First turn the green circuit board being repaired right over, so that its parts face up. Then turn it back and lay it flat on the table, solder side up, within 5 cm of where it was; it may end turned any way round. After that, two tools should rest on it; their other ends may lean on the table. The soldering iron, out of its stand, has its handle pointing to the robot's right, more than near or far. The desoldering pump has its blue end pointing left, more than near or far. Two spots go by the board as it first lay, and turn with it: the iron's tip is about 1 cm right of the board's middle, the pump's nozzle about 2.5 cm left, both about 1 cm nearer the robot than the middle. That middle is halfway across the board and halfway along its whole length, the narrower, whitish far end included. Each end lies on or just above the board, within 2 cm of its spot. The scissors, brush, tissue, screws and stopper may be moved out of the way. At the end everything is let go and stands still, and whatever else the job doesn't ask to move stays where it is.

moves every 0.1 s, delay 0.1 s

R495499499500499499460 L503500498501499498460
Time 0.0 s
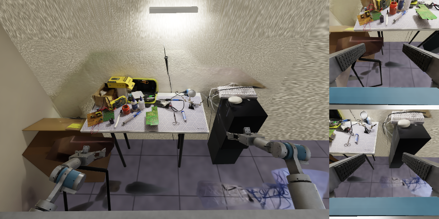C543 R605687398500567574600499500092e608639254 L400702381496569572600505501092e398641237 E500545

R492500498500497497460 L505497497502498496460
R483499498500495494460 L510497492503496491460
R475498497499493492477 L516497488505495487460
R463496496499489490493 L521498482507493484474
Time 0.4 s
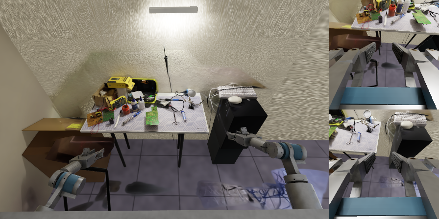C543 R597686397499567574599493507039e606639254 L405701378501565576600492505031e402641230 E500545

R454494495499487488500 L525497478507491481488
R449494495499486487500 L527498475508491478500
R448494495500485486500 L528497475509490477500
R449493495500486486500 L529497474509490477500
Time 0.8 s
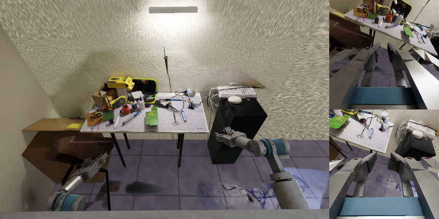C543 R575683395496568573593475528039e601639257 L416700367509554584590460516019e412638215 E500545

R449493495499487487500 L529497474509490477500e521487467
R448493496499486487500 L528498474508490477500
R447493496500485486500 L529497474509490477500
R447492496500485486500 L529497475509490476500
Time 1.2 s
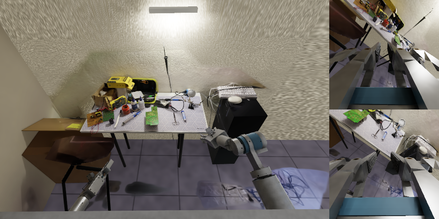C543 R552680393494570571578458547039e592638263 L428699356511537592567428521019e422633202 E500545

R447492496499485486500 L528497475509490477500
R448492496500486487500 L528496475509489477500
R449491496500486487500 L528496475509490477500
R448492496500486487500 L526497476509491478500e496501499
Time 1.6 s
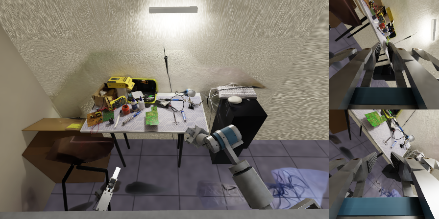C543 R530677390493572569556446563039e582634271 L440698344506521598534407518019e427630197 E500545

R447491496500486487500 L524497478508491479500e494505505
R448491496499486487500 L521497482507492483500
R450491497500486487500 L517497487506494486500
R459493497500489490500e482481521 L510497492504496490500e494507509
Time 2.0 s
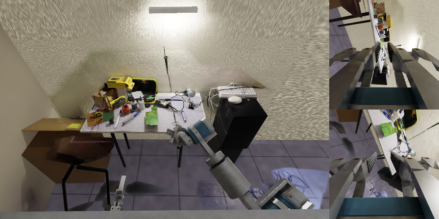C543 R507674389493574566530438573039e571627279 L450698335499510599505401510019e426631198 E500545

R468494498500491492500e488483520 L507497496502498495500e489507508
R480495500501494494500 L503498500501499497500
R488497500501497496500 L501499502
R494499499500498498500 L501499502
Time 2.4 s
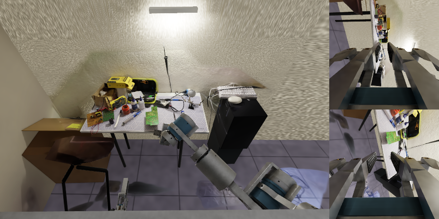C543 R497672388493575566519436575039e566622285 L452698333497509600500400509019e425632200 E500545

Re503499504 L500499502e492503503
Re504499504 L500498503e492503503
L500498502
hold
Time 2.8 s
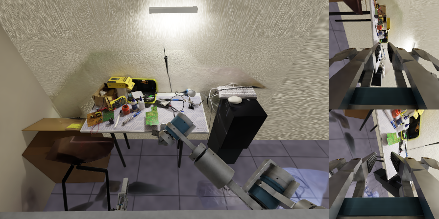C543 R496672388493575566518436575039e565621286 L452697333497508600500400508019e423633201 E500545

hold
B505499500
B509497500
B514496500
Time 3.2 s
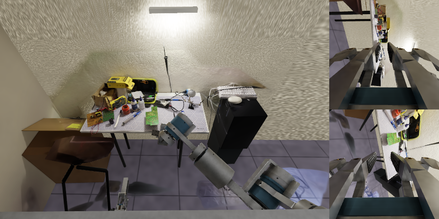C543 R496672388493575566518436575039e566621286 L452697333497508600500400508019e424633201 E500545

B517494501
B518494501
B518493501
B518493502
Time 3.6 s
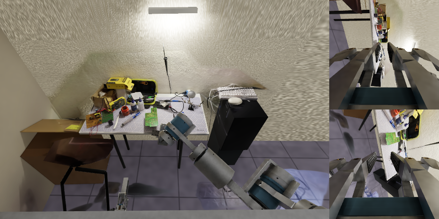C543 R496672388493575566518436575039e565621286 L452697333497508600500400508019e423633201 E500545

B518493502
B518493502
B518494502
B518494502
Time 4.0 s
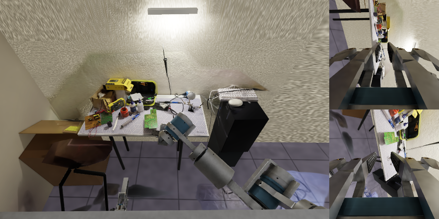C543 R496672388493575566518436575039e565621286 L452697333497508600500400508019e423633201 E500545

B519494501
B519493502
B519493502
B518493502
